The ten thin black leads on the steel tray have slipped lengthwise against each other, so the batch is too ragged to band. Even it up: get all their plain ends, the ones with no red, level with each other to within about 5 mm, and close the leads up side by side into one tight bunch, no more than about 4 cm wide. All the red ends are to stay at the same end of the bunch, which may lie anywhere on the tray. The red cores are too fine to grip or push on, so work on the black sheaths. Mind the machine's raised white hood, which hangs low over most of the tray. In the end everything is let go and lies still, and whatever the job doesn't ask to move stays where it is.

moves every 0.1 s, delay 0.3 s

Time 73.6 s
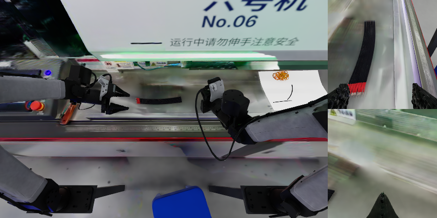C562 R545625336466536587592494539000 L467624319592539506507500400063

L500499502
hold
hold
R499500500500500500540
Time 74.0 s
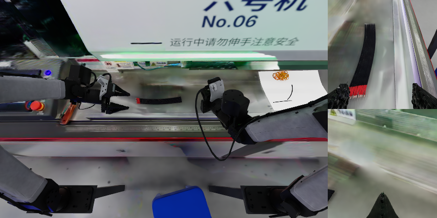C562 R545625336466536587592494539000 L467623319592538506507501400063

R499500500500500500540
R500500501500500500540
R500500501500500500522
R499500500500500500513
hold
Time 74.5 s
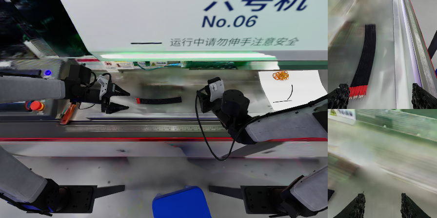C562 R545625336466536587592494539043 L467623319592538507507502400063

hold
hold
hold
hold
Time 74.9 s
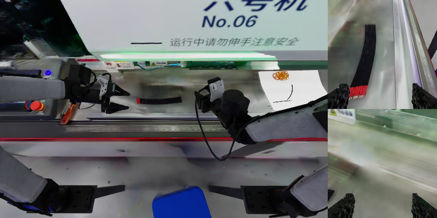C562 R545625336466536587592494539059 L467623319592538507507502400063

hold
hold
hold
hold
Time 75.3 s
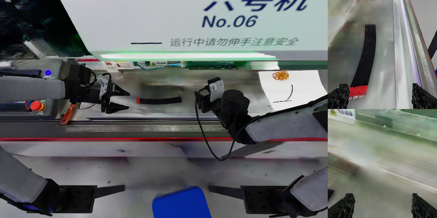C562 R545625336466536587592494539059 L467623319592538507507502400063

hold
hold
hold
hold
